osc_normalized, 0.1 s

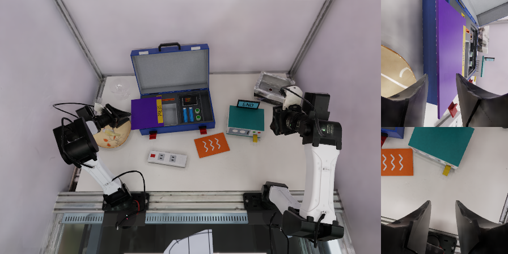R 219 -304 287, 69 18 -71, 26 -97 0, 32. L 402 345 76, 73 -59 -36, 7 -45 89, 37. Camera -179 -3 962, 50 3 -86, 0 -100 -3

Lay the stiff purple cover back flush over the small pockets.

[0.003, -0.008, 0.008, -0.009, -0.024, 0.005, 0.21, 0.035, -0.035, -0.010, 0.007, -0.002, -0.003, 0.16]
